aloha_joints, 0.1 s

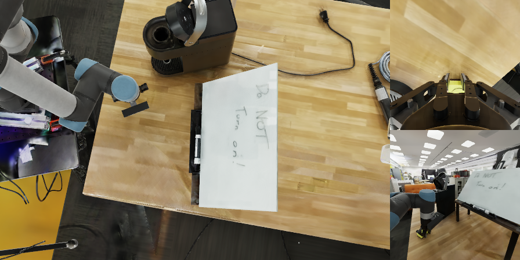R joints -206 -69 135 -146 -82 44, 411 -16 25, -8 19 -98, -94 -33 1, 26. Camera 633 -402 1479, 1 16 -99, 100 -4 0
[-3.603, -1.212, 2.348, -2.547, -1.430, 0.762, 0.31]

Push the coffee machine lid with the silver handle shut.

[-3.597, -1.218, 2.351, -2.550, -1.426, 0.767, 0.31]
